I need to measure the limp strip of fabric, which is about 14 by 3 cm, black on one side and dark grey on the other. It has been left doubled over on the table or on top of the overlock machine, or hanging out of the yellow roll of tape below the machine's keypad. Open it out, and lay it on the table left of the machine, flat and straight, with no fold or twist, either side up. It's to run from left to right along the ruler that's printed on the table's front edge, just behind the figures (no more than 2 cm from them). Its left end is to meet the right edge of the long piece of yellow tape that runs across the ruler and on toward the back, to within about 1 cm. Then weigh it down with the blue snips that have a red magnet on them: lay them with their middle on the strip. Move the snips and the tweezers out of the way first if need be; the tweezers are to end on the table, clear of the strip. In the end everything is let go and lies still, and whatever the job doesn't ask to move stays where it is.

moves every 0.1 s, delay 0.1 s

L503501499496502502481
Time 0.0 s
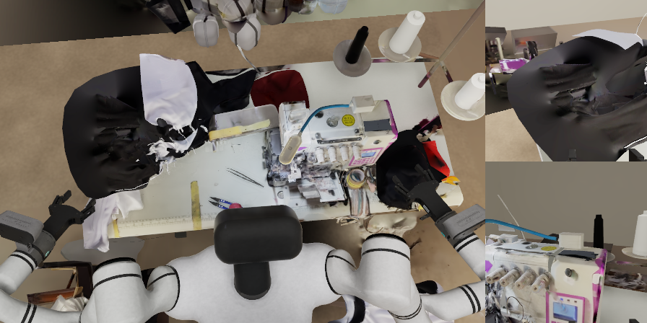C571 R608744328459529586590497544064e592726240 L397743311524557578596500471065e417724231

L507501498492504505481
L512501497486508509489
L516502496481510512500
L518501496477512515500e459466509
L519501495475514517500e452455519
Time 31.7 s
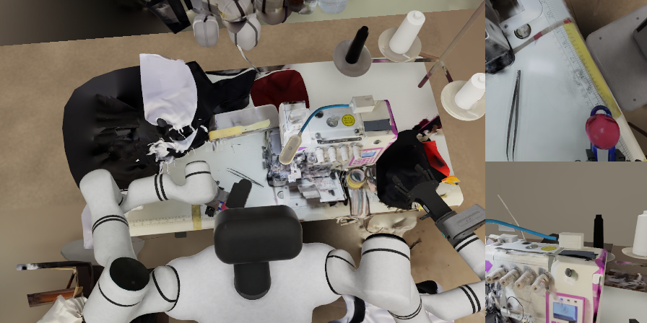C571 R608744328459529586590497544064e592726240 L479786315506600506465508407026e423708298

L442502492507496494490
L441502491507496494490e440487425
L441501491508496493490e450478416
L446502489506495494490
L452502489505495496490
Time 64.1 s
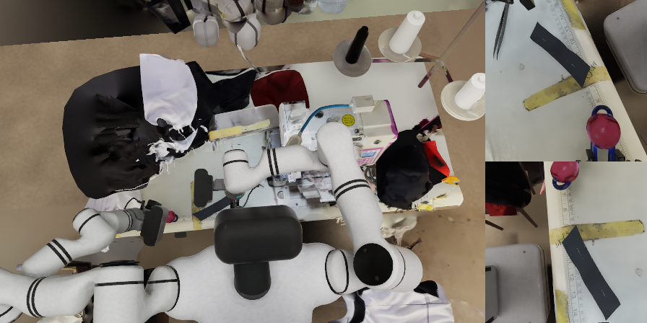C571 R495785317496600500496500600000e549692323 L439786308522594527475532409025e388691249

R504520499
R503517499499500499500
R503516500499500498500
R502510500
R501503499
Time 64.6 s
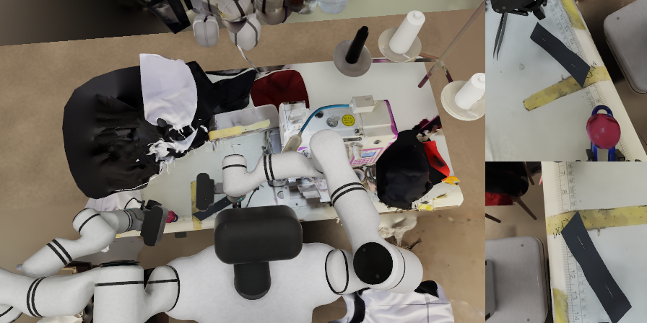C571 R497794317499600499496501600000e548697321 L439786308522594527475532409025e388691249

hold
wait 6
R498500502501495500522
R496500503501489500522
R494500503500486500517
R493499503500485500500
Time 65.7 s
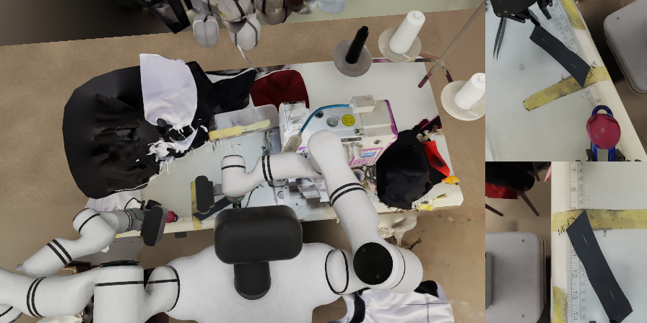C571 R496794318500600500485500599019e546697321 L439786308522594527475532409025e388691249

R493499503500485500500
R492499503499485500500
R492499503500485500500
R492499502500485501500
R494502500499490501500
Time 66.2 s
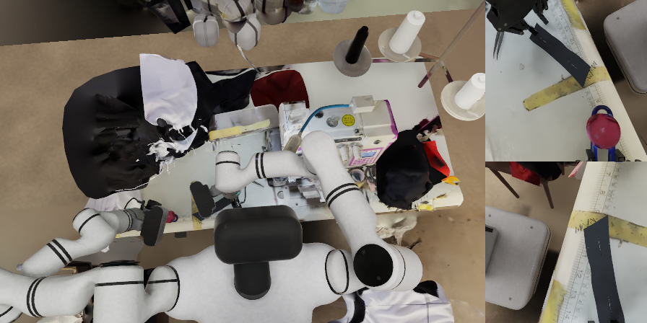C571 R493794320500600500457500590021e543696320 L439786308522594527475532409025e388691249

R497505501500496500500
R498503499
R499501499e498496501
hold
hold
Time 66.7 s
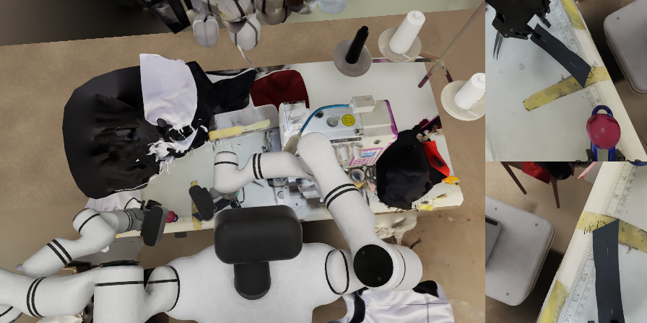C571 R492795320500600500450500587021e542696320 L439786308522594527475532409025e388691249

hold
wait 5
R499501500
R500502500
R500503499
R500503498
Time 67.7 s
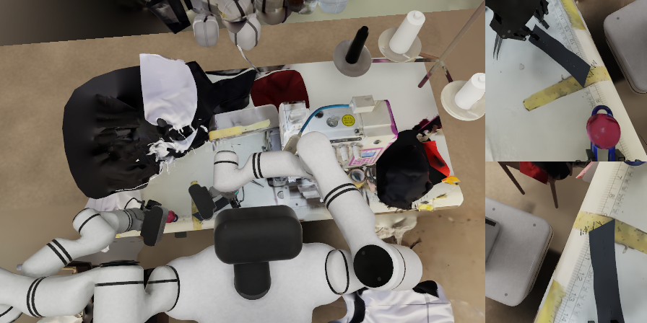C571 R492795320500600500451500587021e541695320 L439786308522594527475532409025e388691249

R500504498
R500504498
R500504498
R500503499e498496501
R500503499e497495501
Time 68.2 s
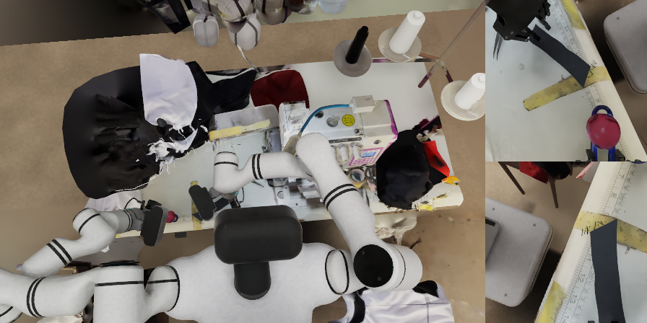C571 R492796320500600500451500587021e541696319 L439786308522594527475532409025e388691249

R500500500
hold
hold
hold
R500499500
R500498500
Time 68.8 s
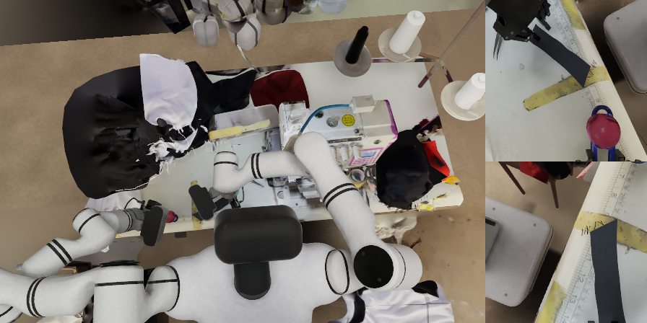C571 R492796320500600500451500587021e540694320 L439786308522594527475532409025e388691249

R500498500500500500479
R500499499500500500479
R500499499500500500488
R500499500500500500489
R500500500500500500489
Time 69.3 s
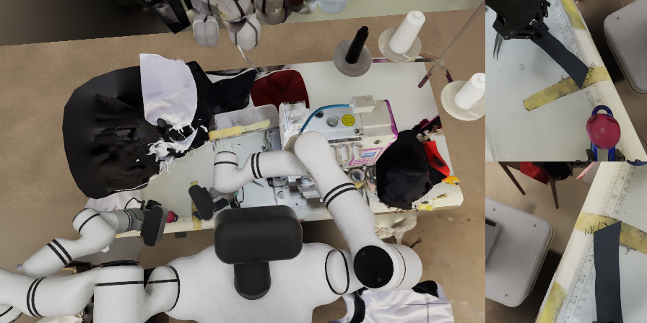C571 R492796320500600500451500587012e541694320 L439786308522594527475532409025e388691249

R500500500
hold
hold
hold
hold
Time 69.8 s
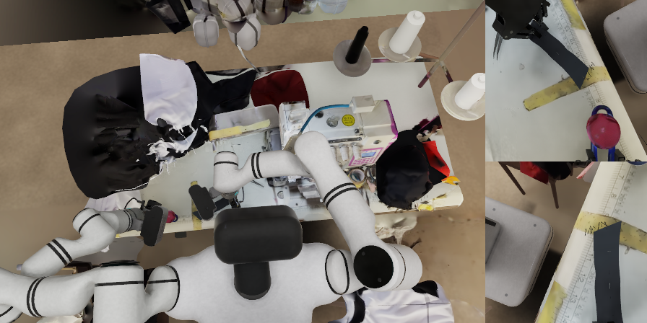C571 R492796320500600500451500587011e541694320 L439786308522594527475532409025e388691249

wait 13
R502500499500504500490
R504499498500508500490
R506500498500510499490
R506500498500510499490
R506500497500510500490
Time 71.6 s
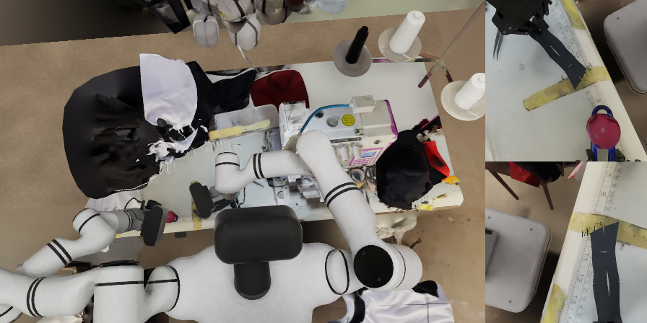C571 R493796319500600500462500592011e542694320 L439786308522594527475532409025e388691249

R506500498500510500490
R506500499500510500490
R506500498500510499490
R507500498500509499490
R506500498500508500490
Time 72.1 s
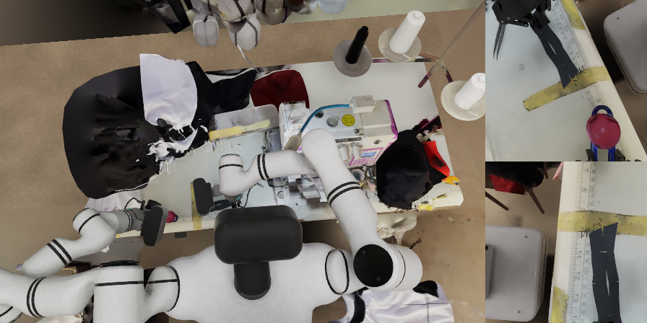C571 R495795318500600500480500598011e544694321 L439786308522594527475532409025e388691249

R504501499500505500490
R502501500
hold
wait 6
R500500500500501500490
R500500499500503500490
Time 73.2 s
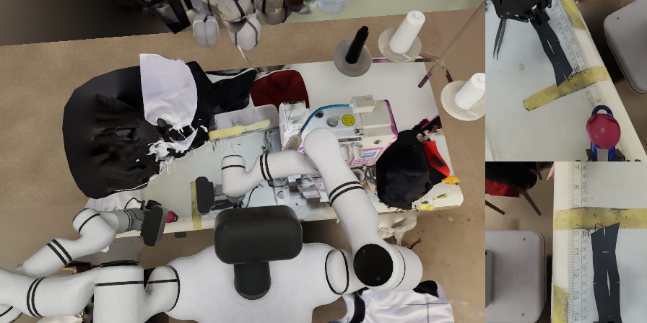C571 R496795317500600500486500599010e545694322 L439786308522594527475532409025e388691249

R500500499500504500490
R500500499500504500490
hold
hold
hold
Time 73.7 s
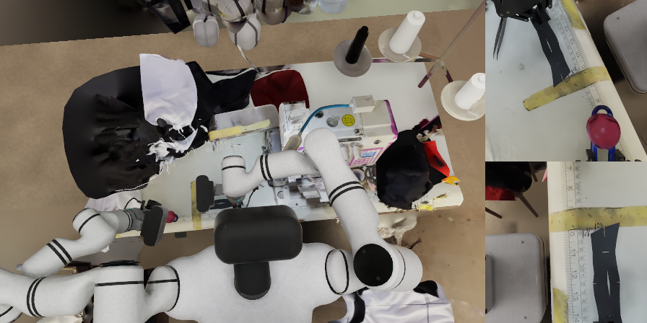C571 R496795317500600500492500600010e545694322 L439786308522594527475532409025e388691249

hold
R500500500500500500514
R500500500500500500510
R500500500500500500507
hold
hold
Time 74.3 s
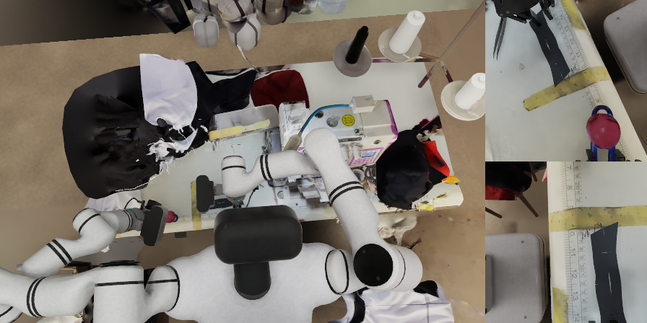C571 R497795317500600500492500600019e545694322 L439786308522594527475532409025e388691249

hold
R500490500
R500480500
R506468501
R514462499
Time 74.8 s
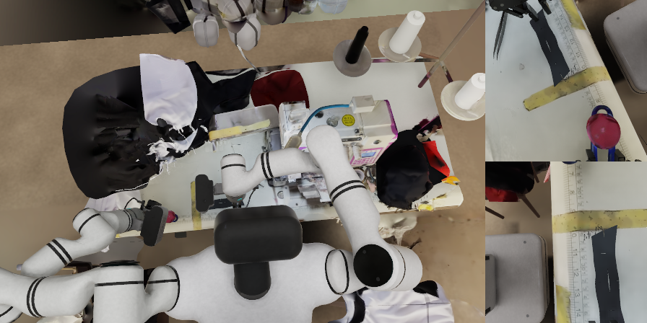C571 R497790316500600499491501600019e548691323 L439786308522594527475532409025e388691249

R532462496
R547464493
R556466495
R556467498e557484500
R553472502e555488494
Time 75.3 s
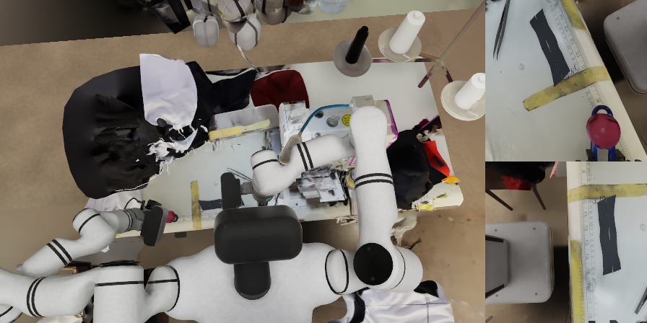C571 R517771312500600499490501600019e565679327 L439786308522594527475532409025e388691249

R549477504
R535483504
R523489503
R511495501
R504498501
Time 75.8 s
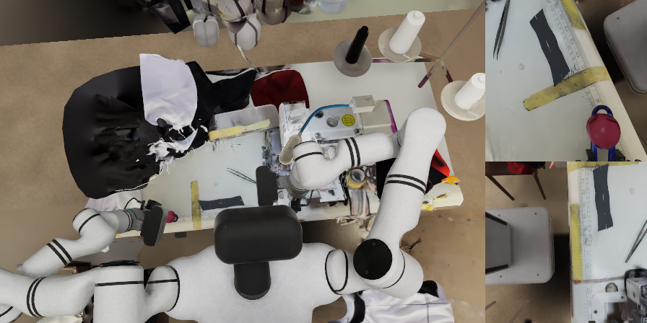C571 R535762313500600500491500600019e585673324 L439786308522594527475532409025e388691250

hold
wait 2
L510501502498497501490
L519501504496495502490
L538499509494493503490
L547500511491489504490
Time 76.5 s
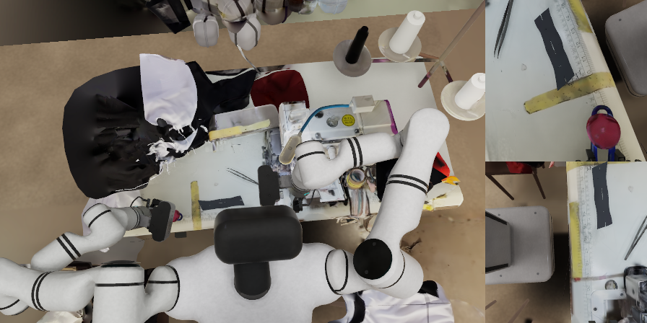C571 R535761313500600500491500600019e586673324 L443787309517596523482526405025e392697257

L559499515491490504490
L561500514490489506490
L563499513490489506490e577528565
L562499510489490505490e578517549
L550503507492492503490
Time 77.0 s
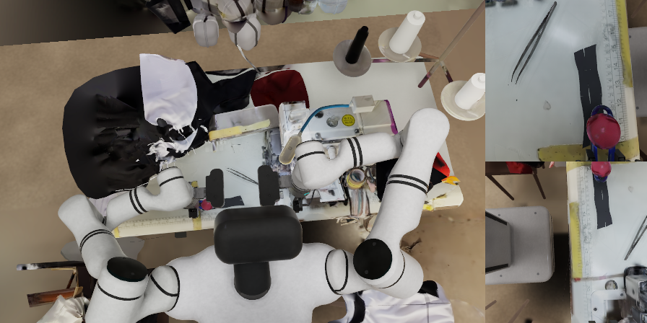C571 R535761313500600500491500600019e586673324 L469787316502600506506506400025e417714290

L538507504495496501490
L522513502497498501490
L515516502
L507514501
L503510500
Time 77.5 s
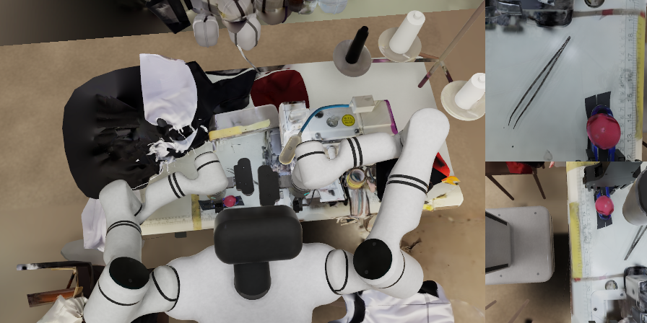C571 R535761313500600500491500600019e586673324 L483793318500600499513499401025e435717298

L501505500
L500502499e497497502
Le497496503
hold
hold
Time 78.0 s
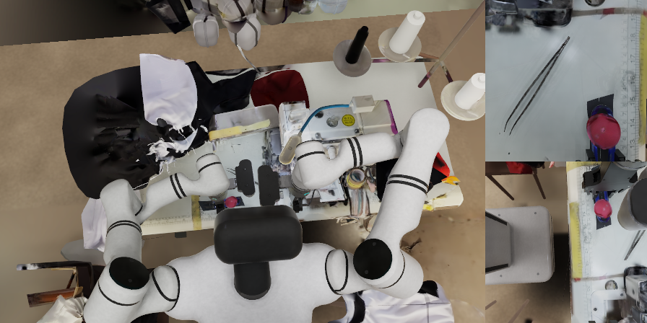C571 R535761313500600500491500600019e586673324 L483795318500600499513499401025e435717298

hold
hold
L500500500501500500514
L500500500500500500512
L499500501500500500509
hold
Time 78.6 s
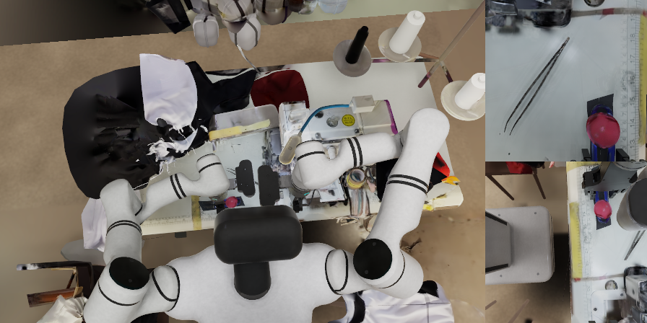C571 R535761313500600500491500600019e586673324 L483795318500600500512500401035e435717298

hold
hold
hold
L500491500
L500481500
L492472496
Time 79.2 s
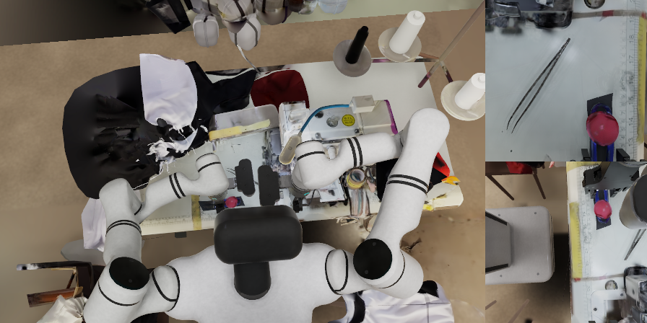C571 R535761313500600500491500600019e586673324 L483792318500600500513500401036e434716298

L484467493
L466470485
L452473479
L450478478
L456481481
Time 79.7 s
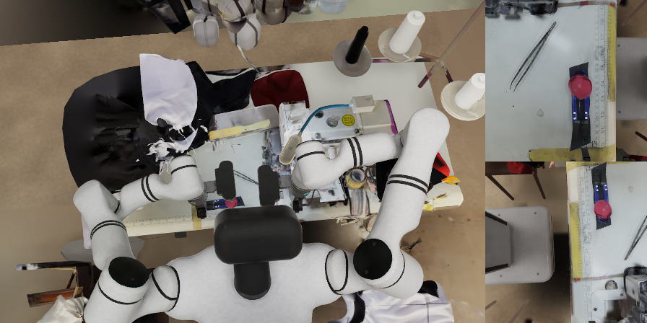C571 R535761313500600500491500600019e586673324 L470777311501600500511500401036e423712297

L469487486e469483490
L478492490e476482494
L489496496
L496499498
hold
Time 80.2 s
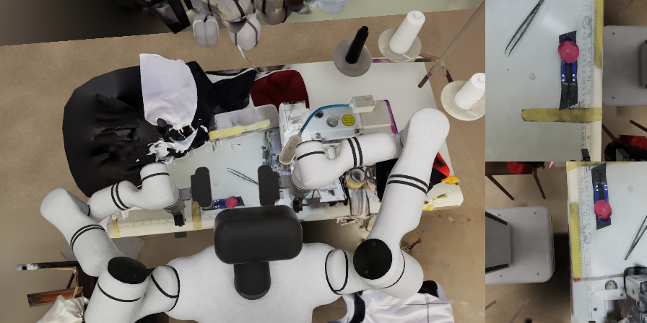C571 R535761313500600500491500600019e586673324 L458772306500600500512500401036e411706292

hold
hold
hold
hold
hold
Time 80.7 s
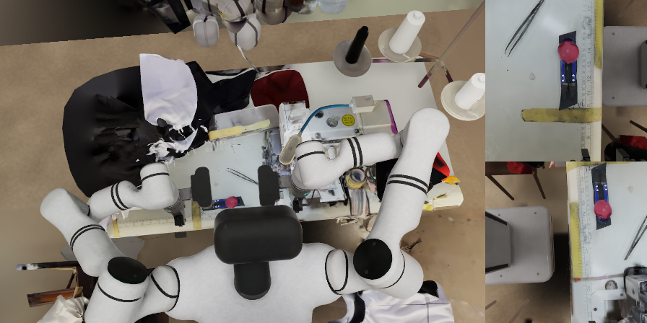C571 R535761313500600500491500600019e586673324 L458772306500600500512500401036e411706292

hold
hold
hold
hold
hold
